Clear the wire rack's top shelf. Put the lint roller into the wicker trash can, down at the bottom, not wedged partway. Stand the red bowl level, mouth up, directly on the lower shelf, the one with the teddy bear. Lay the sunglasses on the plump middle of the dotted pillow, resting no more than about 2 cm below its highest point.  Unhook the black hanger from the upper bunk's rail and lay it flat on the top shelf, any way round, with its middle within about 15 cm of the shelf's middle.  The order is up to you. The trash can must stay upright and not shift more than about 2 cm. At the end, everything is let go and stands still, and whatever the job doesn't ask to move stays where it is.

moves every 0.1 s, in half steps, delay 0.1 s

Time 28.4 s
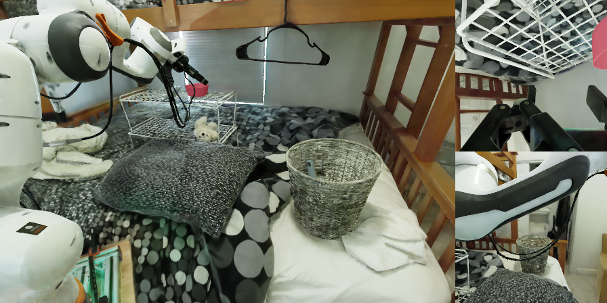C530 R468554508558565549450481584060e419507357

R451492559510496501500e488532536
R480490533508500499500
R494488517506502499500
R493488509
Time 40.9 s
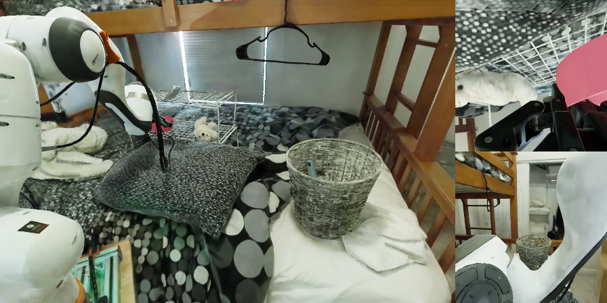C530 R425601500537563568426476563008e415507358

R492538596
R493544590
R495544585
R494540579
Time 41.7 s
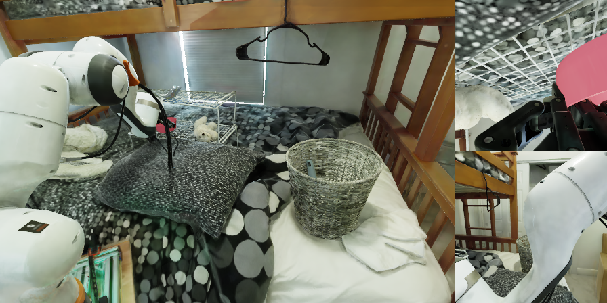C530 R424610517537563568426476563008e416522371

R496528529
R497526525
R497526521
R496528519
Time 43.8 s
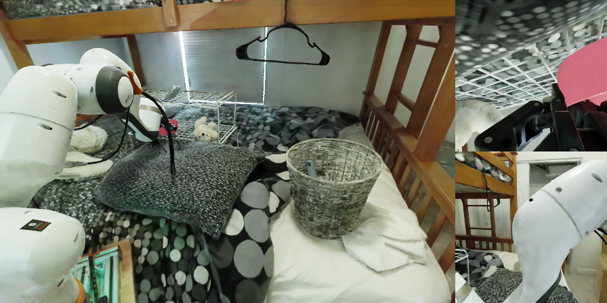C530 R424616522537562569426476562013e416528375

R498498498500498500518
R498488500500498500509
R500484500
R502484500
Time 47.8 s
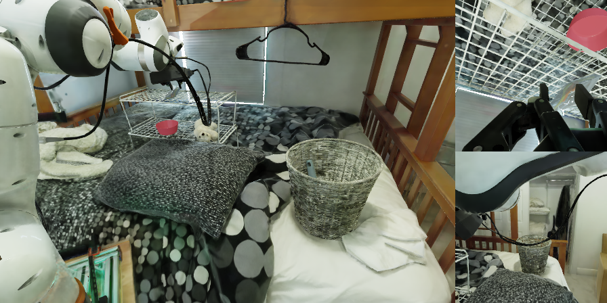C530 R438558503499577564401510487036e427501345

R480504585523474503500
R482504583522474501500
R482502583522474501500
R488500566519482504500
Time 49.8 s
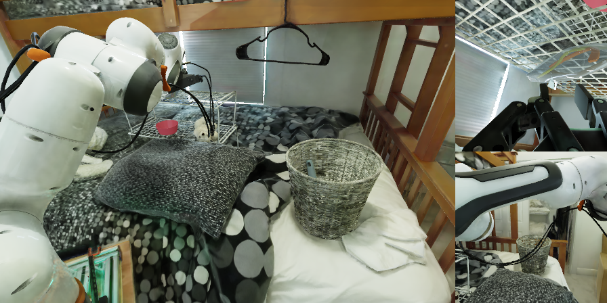C530 R431560526480558579410521461036e440518360

R503502506
hold
hold
R498498496
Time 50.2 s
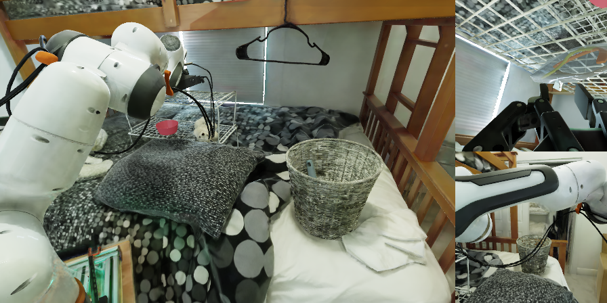C530 R432560528479557579410521462036e441520361

R497500494
R499502494
R499502494
R499502494
R499502494
R499502494
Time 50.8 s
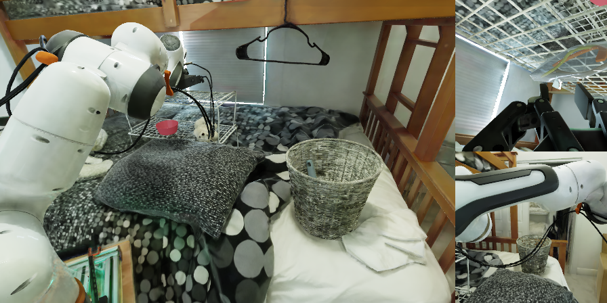C530 R432560528479557579410521461036e441520362

R501500496
R501500496
R501498496
R501498496
R501500496
hold
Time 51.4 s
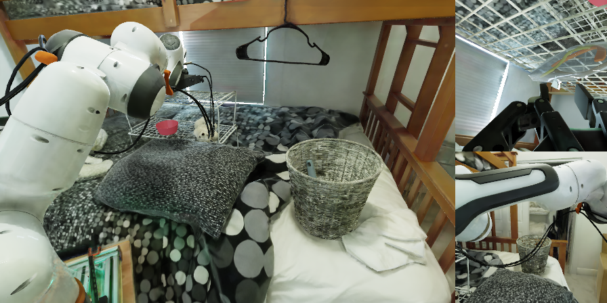C530 R432560527479558579410521461036e440520361

R502504498
R500504498
hold
hold
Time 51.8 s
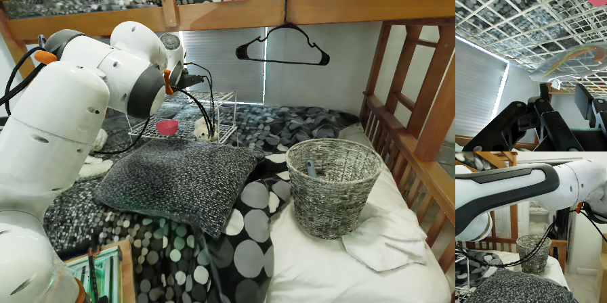C530 R432560527479558579410520461036e440520361

hold
hold
hold
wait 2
R494498487493512505540
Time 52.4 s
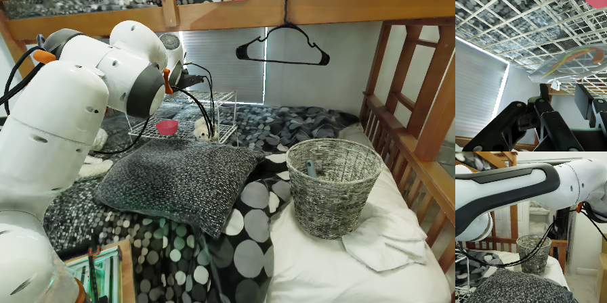C530 R432560527479558579410520461036e440519361

R488496471483522508540
R483494458477532511540
R476490451473534509536
R473488445471536510527
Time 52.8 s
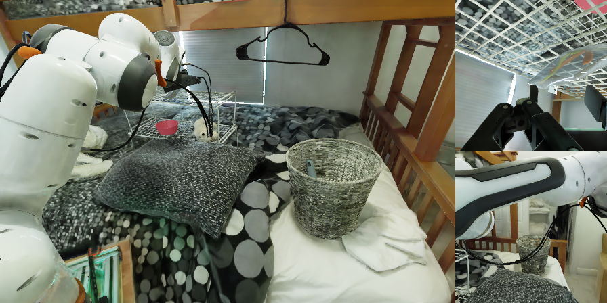C530 R431560524485563576405513470061e436515359

R475490443469538512518
R475498445469538512509
R475504447469538512500
R476528473477528509500
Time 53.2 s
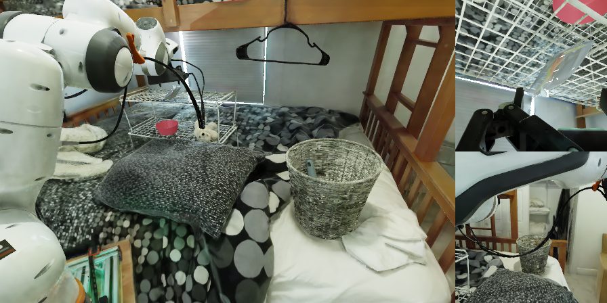C530 R429558516495574567401504489083e428508355

R478548499485518506500
R480562521490508503500
R480568533
R479562539
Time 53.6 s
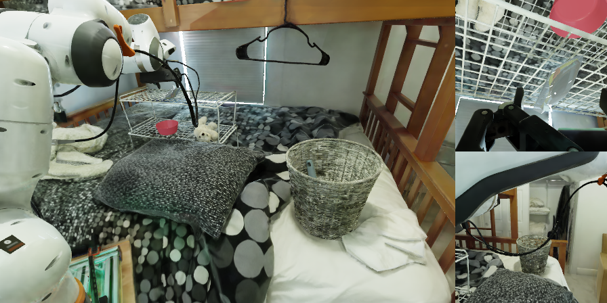C530 R428562513501579561400501501083e424507355

R476542537
R477532541502494504500
R477524541504494503500
R477524541504494501500
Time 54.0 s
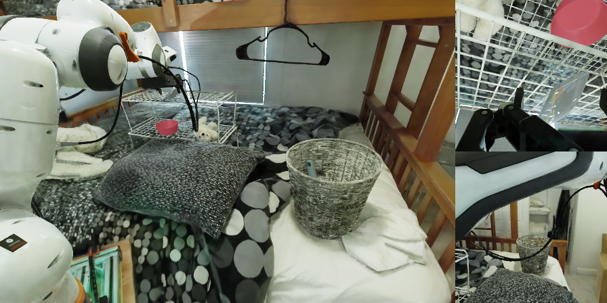C530 R429568514501580559400501502083e424509357

R475526541504494501500
R473526544504494501500
R473526544504494501500
R475524543504494501500
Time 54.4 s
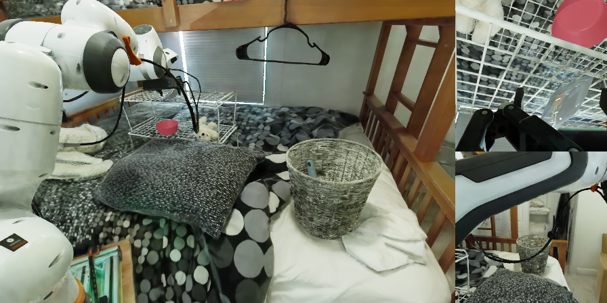C530 R429570515502581559400501501083e425510359

R477520539506494503500
R476516535506494503500
R476512533506494501500
R476510531504494501500
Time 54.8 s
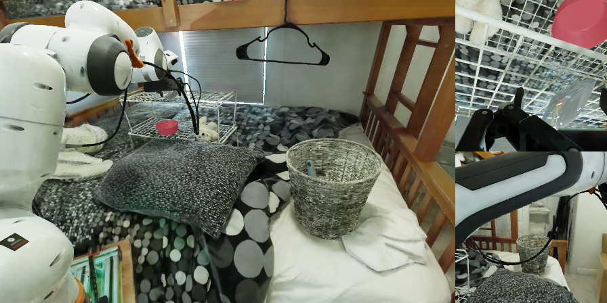C530 R428572516501581559400501501083e425512360

R476508531504494501500
R476510531504494501500
R479510527504494501500
R487508522
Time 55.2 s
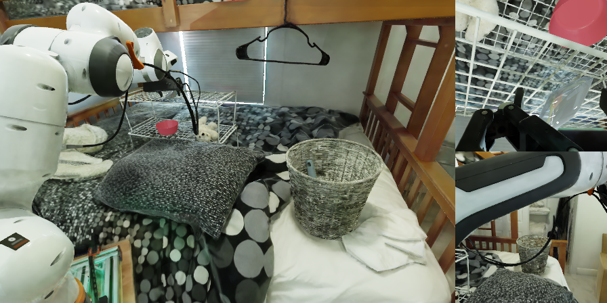C530 R427572518500580560400500500083e425513361

R496504513
R500498504
R500494500
R500494496
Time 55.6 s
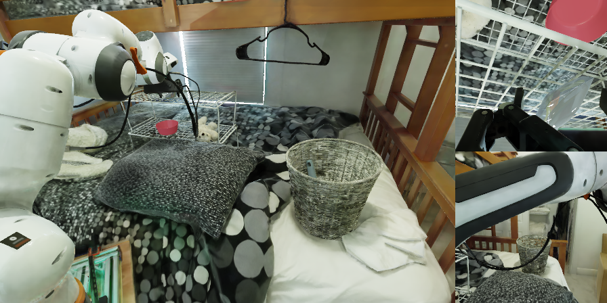C530 R426573521499579561400500499083e425515364

R497496494
R499500492
R499502492
R501502492
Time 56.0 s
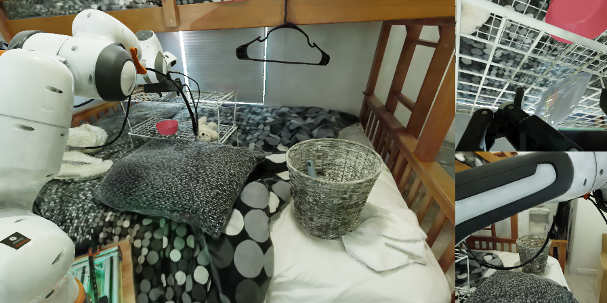C530 R425573521499579561400500499083e425515364

R501502492
R501502492
R501502492
R501502494
R499500494
R499500494
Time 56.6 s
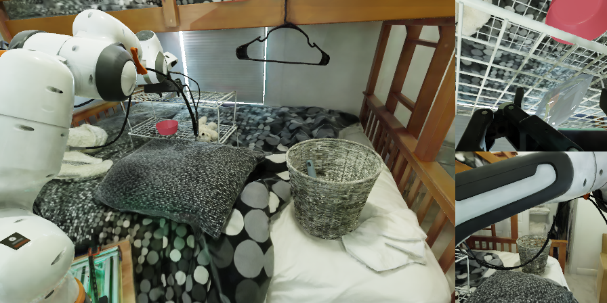C530 R426573521499579561400500499083e425515364

R499498494
R500498496
hold
hold
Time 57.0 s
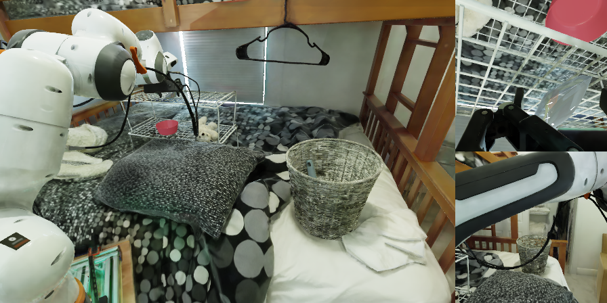C530 R425573520499579561400500498083e425515363

hold
R500500500500502502460
R500500500500502502460
R500500500500502502460
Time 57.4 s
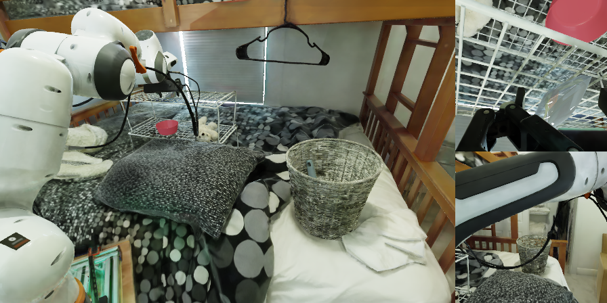C530 R426573520499579561400500498076e425514363

R500500500500500502460
R498500500500500500460
R498500500500500500460
R498500500500500500460
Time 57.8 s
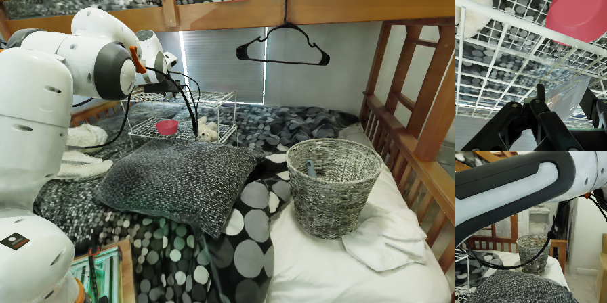C530 R426573520499579561400500499042e425514363

R498500502500500500460
R498500502500500500460
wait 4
R494460487
R489420473
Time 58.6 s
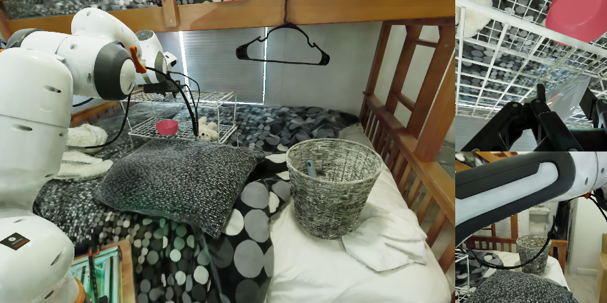C530 R426573520499579561400500499042e425514363

R491424473
R497446474
R501478480
R506502485
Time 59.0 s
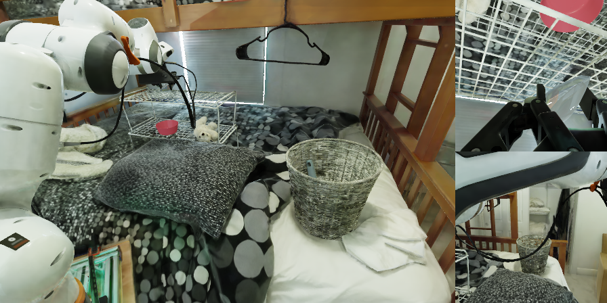C530 R423562518499578562400500498042e424511360

R507512491
R507510493
R505504495
hold
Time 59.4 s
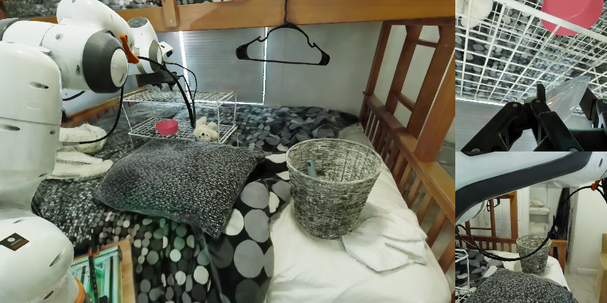C530 R424563517499579561400500499042e424510359

hold
hold
hold
hold
